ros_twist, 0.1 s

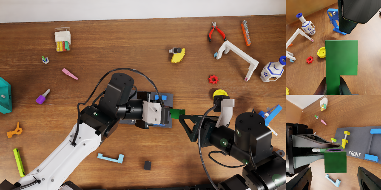R 204 -104 272, 61 62 -49, 18 -71 -68, 54. L 243 -53 232, 7 -91 -41, -93 9 -36, 12. Camera 33 35 906, 36 -2 -93, -4 -100 1

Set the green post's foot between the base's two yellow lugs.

right_twist: {linear: {x: 0.028, y: 0.029, z: -0.023}, angular: {x: 0.00, y: 0.00, z: 0.00}}
right_gripper: {position: 0.054}
left_twist: {linear: {x: 0.000, y: 0.000, z: 0.000}, angular: {x: 0.00, y: 0.00, z: 0.00}}
left_gripper: {position: 0.000}
